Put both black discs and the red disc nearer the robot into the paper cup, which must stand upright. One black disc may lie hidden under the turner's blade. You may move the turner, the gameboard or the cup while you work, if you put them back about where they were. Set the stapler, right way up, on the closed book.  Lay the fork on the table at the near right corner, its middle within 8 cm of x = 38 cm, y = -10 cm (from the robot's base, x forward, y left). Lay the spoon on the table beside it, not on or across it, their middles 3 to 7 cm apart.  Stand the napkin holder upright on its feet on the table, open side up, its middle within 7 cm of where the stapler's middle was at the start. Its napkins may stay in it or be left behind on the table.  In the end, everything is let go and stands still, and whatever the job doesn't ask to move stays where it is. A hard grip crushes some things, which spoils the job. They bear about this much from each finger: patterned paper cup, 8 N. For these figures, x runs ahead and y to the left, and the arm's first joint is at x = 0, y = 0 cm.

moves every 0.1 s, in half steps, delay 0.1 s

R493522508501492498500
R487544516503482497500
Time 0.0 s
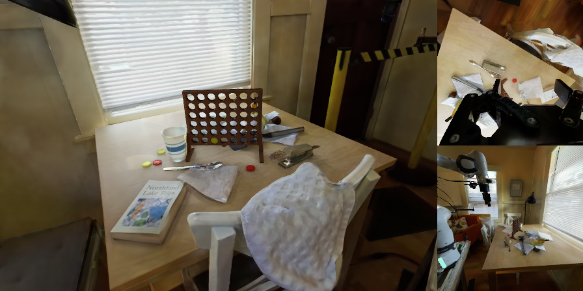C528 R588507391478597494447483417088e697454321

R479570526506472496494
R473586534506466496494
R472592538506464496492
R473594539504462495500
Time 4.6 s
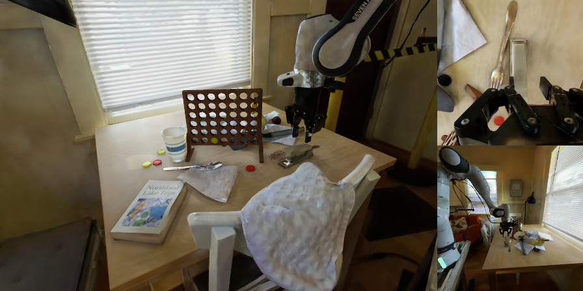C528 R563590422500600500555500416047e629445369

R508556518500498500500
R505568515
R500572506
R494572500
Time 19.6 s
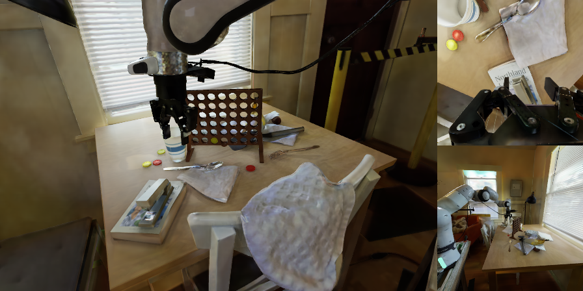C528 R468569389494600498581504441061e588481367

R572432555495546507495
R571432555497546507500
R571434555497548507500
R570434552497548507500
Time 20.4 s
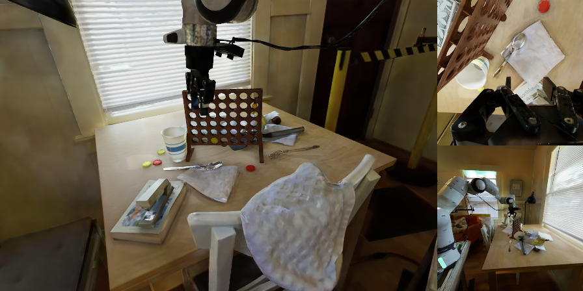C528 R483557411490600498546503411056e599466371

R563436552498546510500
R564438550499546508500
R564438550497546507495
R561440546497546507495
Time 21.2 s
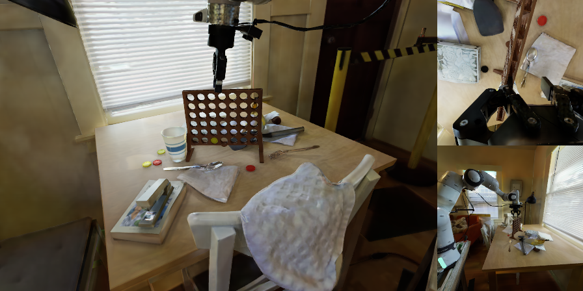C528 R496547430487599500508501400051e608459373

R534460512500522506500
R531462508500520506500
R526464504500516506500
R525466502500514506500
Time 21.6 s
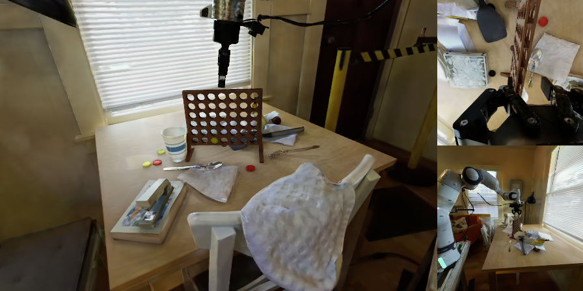C528 R499545434486599501497501400051e610457373

R523468501500514506500
R522470500500512506500
R522470500500512506500
R519470495500510504500
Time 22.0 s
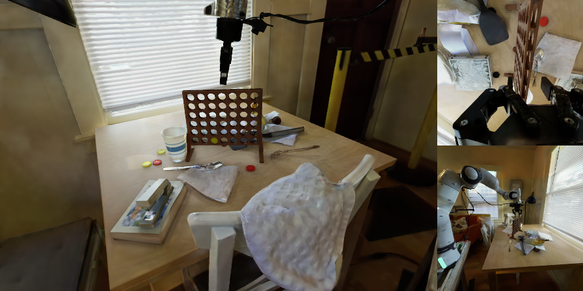C528 R501544437485599501492500400051e611456373

R516472492500508504500
R514474486500506504500
R514476486
R514476486
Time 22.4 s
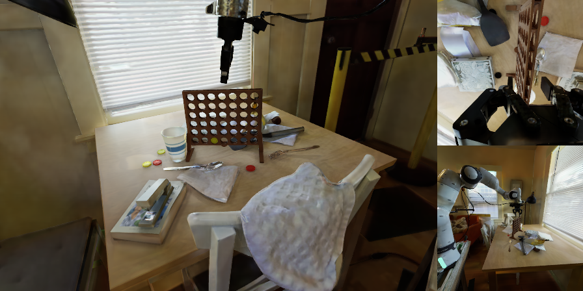C528 R502543438485599502489500401051e612456373

R512476486
R512478486
R510484487
R506492490
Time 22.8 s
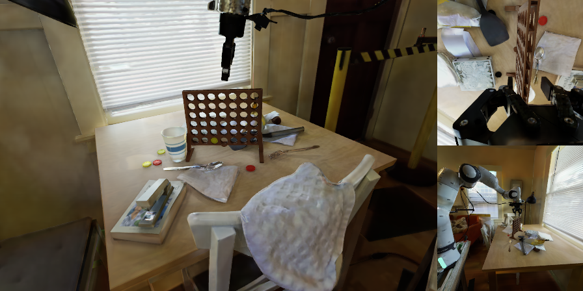C528 R503540437484599502488500401051e613455372

R504500495
R501504503
R500506506
R497504507
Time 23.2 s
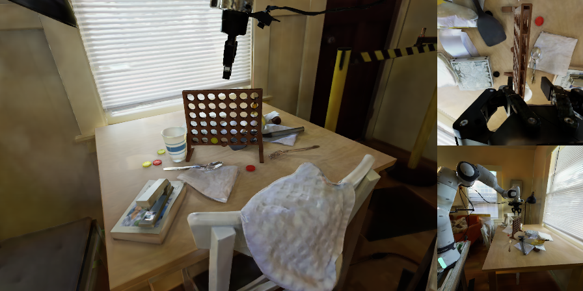C528 R504540435483598501488499401051e615453372

R497502507
R495502507
R494502504
R494502504
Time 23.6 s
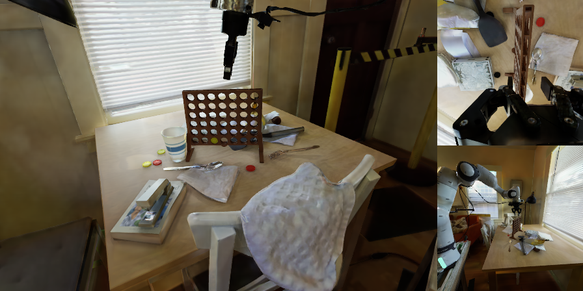C528 R504540435483599502488500401051e615453372

R494502504
R494502504
R492518503
R488536502
R487554501
R485568500500498500500
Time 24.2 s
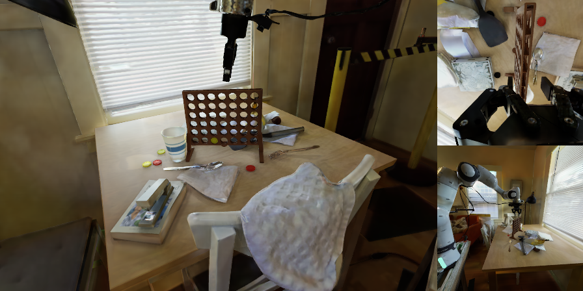C528 R503542436483599502488500401051e614454372

R487572499
R490570498
R493556497
R497542497
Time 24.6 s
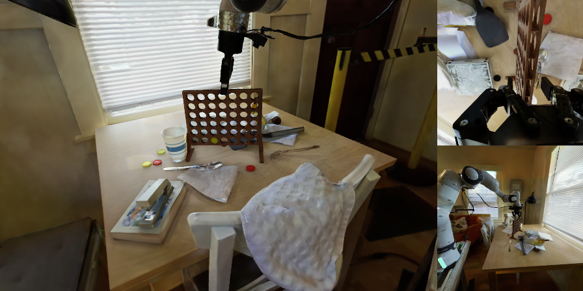C528 R501553436484599503488501401051e610457374

R500522496497498501460
R502508494497498503460
R503498493497498503460
R503496493497498503461
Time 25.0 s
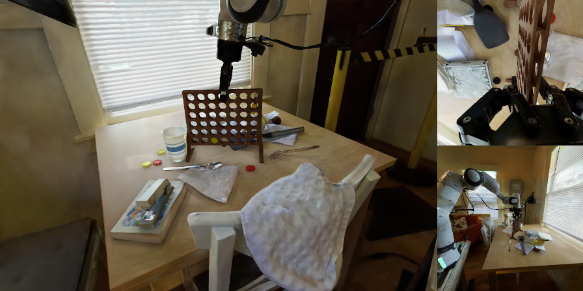C528 R500557437484599504488502401034e608459374

R503496493497498503470
R503496493497498503479
R505496493497498503485
R505496493497498501485
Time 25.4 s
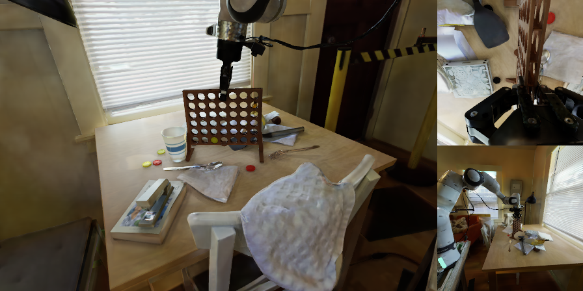C528 R500557437484599503488501401015e609459374

R510490491497498501485
R515484491
R519470490
R523456492
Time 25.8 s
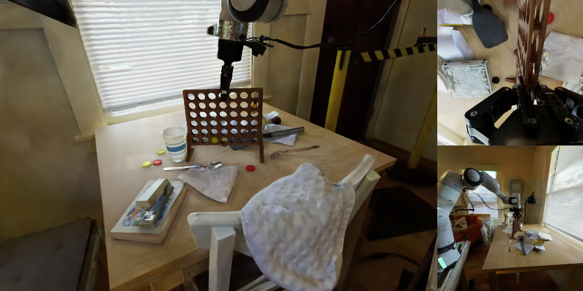C528 R501557436483599502489500401015e609458374

R528434494
R533416494
R536414495
R536418495
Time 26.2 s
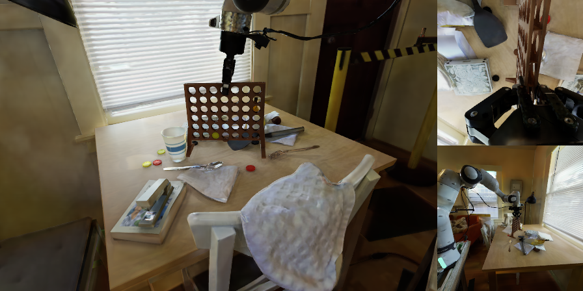C528 R502550436482598502488500401015e612456373

R531442498
R526466500
R521482502
R517490505
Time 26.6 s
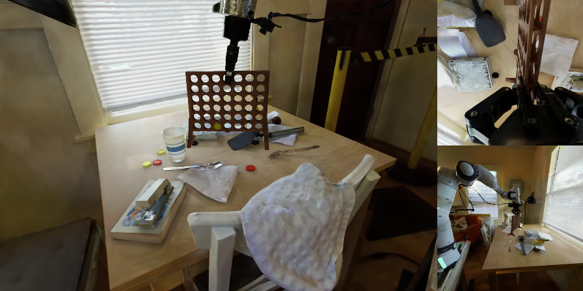C528 R505543435481598501489499401015e616452372

R515490506
R512488507
R510488506
R507488505
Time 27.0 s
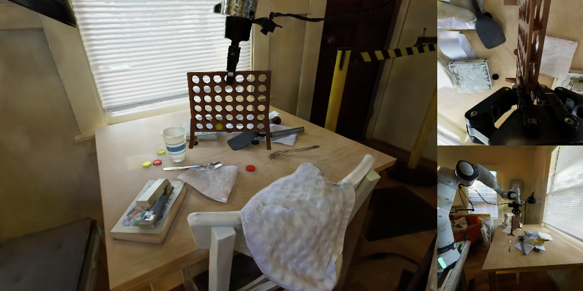C528 R506543435482598501489499401015e617452372

R502492501
R498496499
hold
R496502500
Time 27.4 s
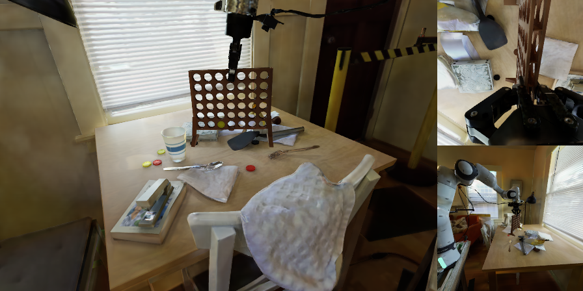C528 R507541435483599502489500401015e617452371

R497502503
R497502503
R498502504
R497502503
R497502501
R497502501
R497502501
R497478501
R497454503
R504428510500504500490
R510412517502506501490
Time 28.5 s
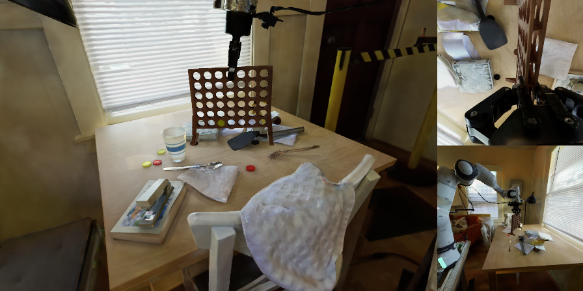C528 R507539435484599502489500401015e618451371

R528412533502512501490
R541420543499516502490
R553444556499520502490
R561464563499522502490
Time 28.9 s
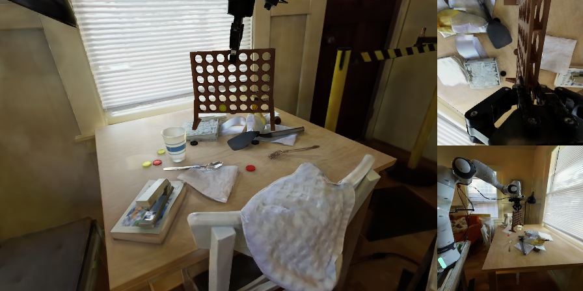C528 R510527440484599504483501401015e620450371

R563482569498524499490
R563492569498526499490
R563496567497526501490
R562496566499526502490
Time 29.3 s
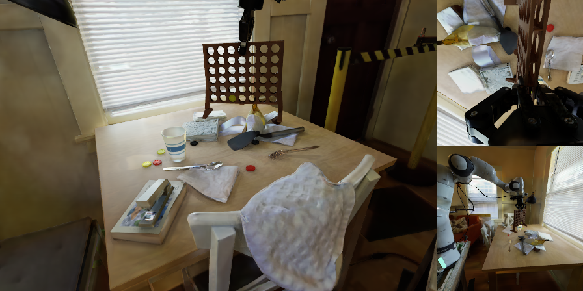C528 R519524452485599506471501404015e623449372

R562496564499524502490
R563496562499524502490
R563496562499524502490
R563496562498526504490
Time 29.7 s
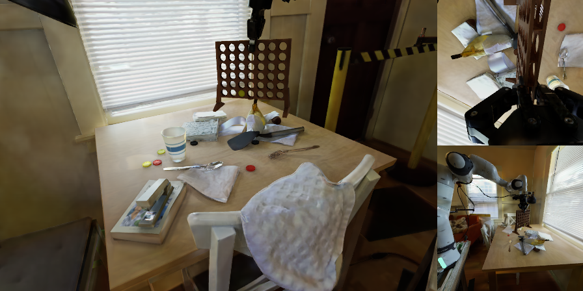C528 R528524463486599508459502409015e624449375

R562498564498526504490
R562498564498526504490
R560498565498526504490
R557498566498526504490
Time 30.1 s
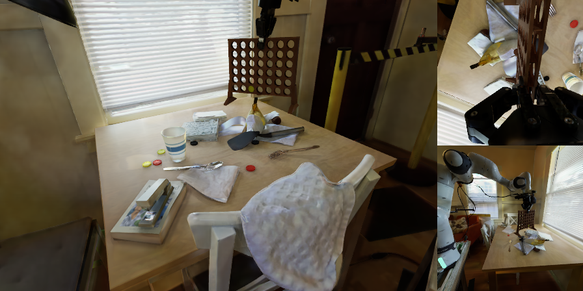C528 R538523474487599510447502415015e626449377

R555500568498524504490
R551500570498524504490
R549500572498526504490
R545500575498526504490
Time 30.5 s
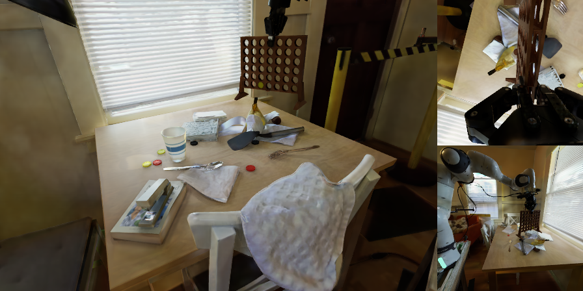C528 R549523484489599512437503422015e627449379

R545502575496526505490
R544502576496526505490
R544502578498526506490
R543500580498526506490
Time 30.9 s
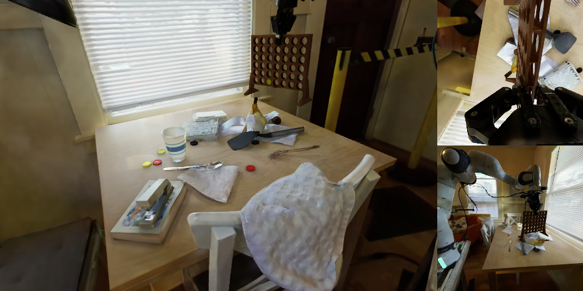C528 R558523494491599514427503432015e627451383

R543500580498526506490
R543500580498524506490
R543502580498524506490
R544502583498526506490
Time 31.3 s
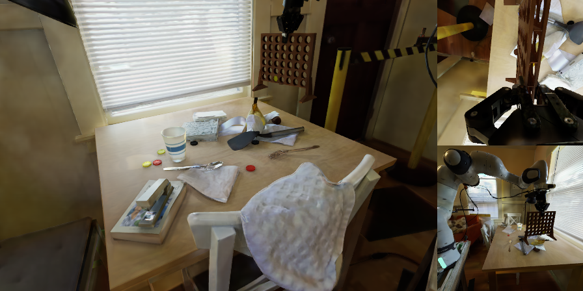C528 R567522505492599515419503442015e626454388

R540514581498524506490
R536526582498524504490
R521552571498518504490
R507572563498514504490
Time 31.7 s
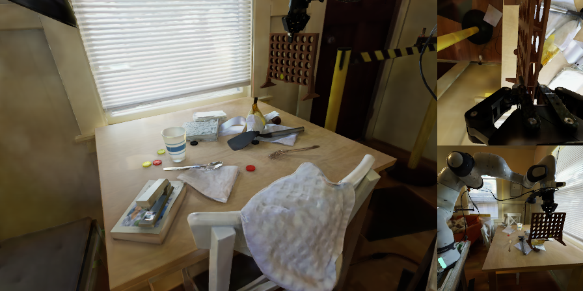C528 R576524515494599516412502452015e625458393

R492588551498508504490
R482594544500504504490
R480594539501502507490e489538537
R480586533503502508490e495534533
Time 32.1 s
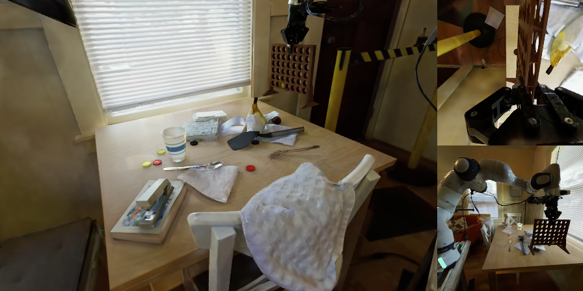C528 R577536521496599514411503455015e623464399

R484562528503502510490
R490552520503502510490
R492544514501500507490
R492540510501500509490
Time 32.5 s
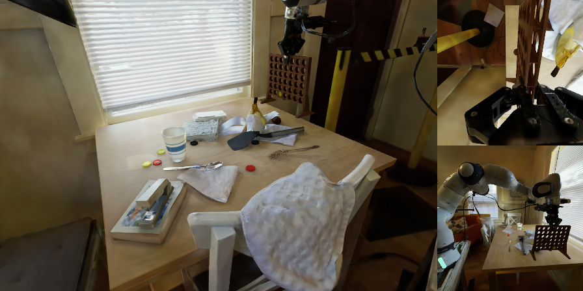C528 R575546524496599515410503456015e621468402

R491538505501500509490
R494536504501500509490
R494534504501500509490
R495532502501500509490
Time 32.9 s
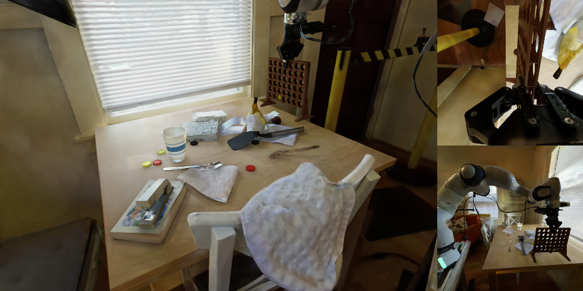C528 R575551524497599515411504455015e620469403

R495528502501500509490
R495528502501500509490
R495528502501500509490
R495522502500500511490
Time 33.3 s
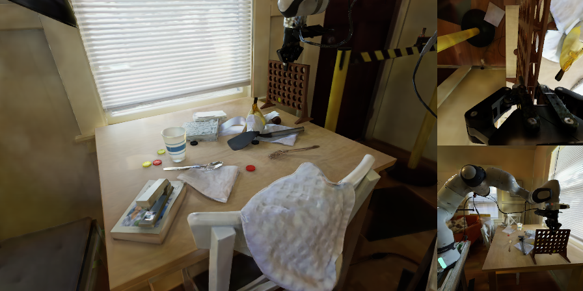C528 R575554524497599516411504455015e620470403

R496518500500500511490
R496514500500500511530
R496510500501500509530
R494508500501500509529
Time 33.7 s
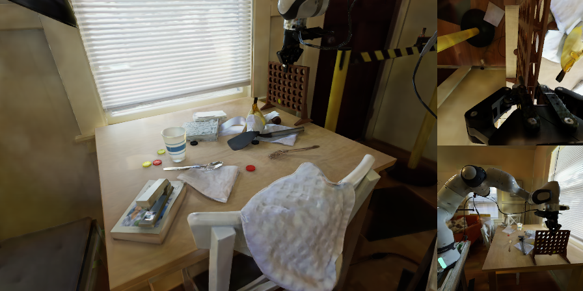C528 R575555525497599516410504456019e620470403

R494510498499500508521
R498512495497500507513
R500510494498500506500
R502508494
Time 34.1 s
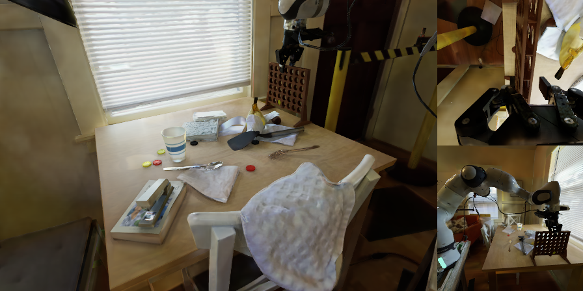C528 R574556525494598516410502457045e620470404

R502502494
R500498494
R500496496
hold
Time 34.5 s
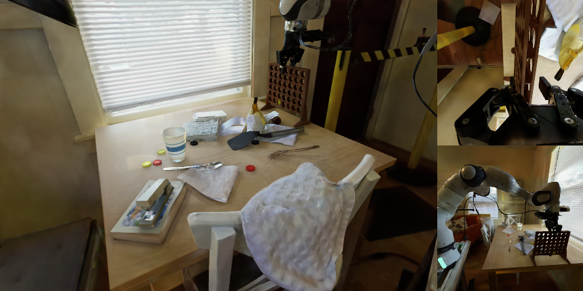C528 R574557525493598516410500456045e621470404

hold
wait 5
R499478502
R499454502
R499426502
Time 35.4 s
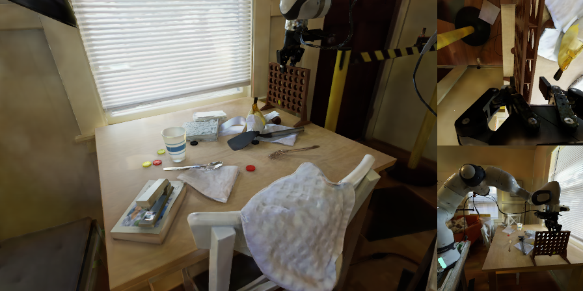C528 R574556524492598516410500456045e621469403

R500406500
R503398493497496497500
R507398488498494495500
R507434466499482491500
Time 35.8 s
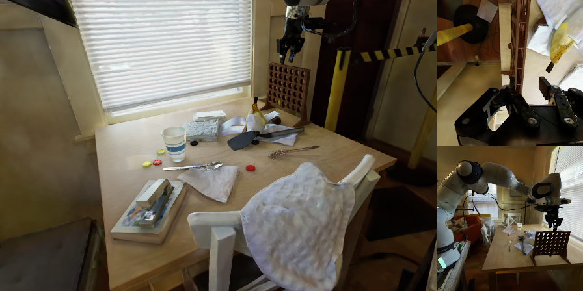C528 R573544524490598516411498455045e623466401

R507468447498472488500
R504510426498466488500
R503536413496464488500
R505548409498464488500
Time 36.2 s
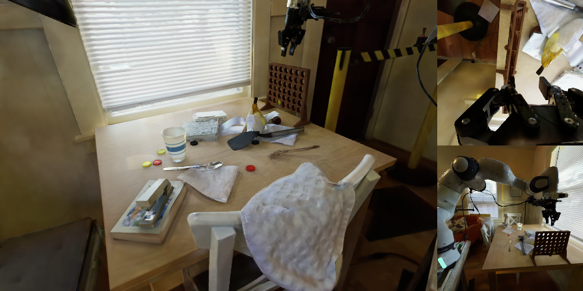C528 R572538517490599514418499443045e625462397

R504550411500462489500
R506548412499462491495
R506546412501462492495
R508542412501462492500
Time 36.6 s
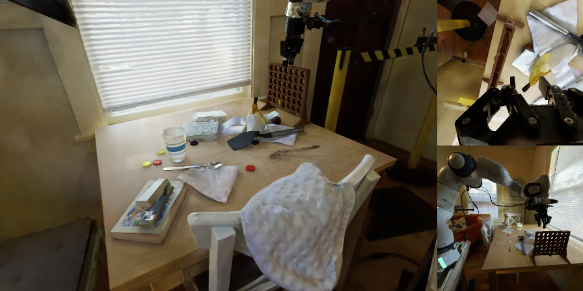C528 R570547505491599510430501429042e626457392

R508540412501462492500
R507540414501462492500
R508540417503462493500
R507540419502462494500
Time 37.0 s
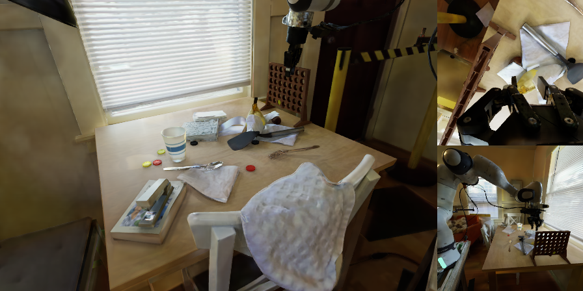C528 R569554492492599507445501416039e628453386

R506540421502462494500
R506538421502462494500
R506538422503462493500
R505538424503462493495
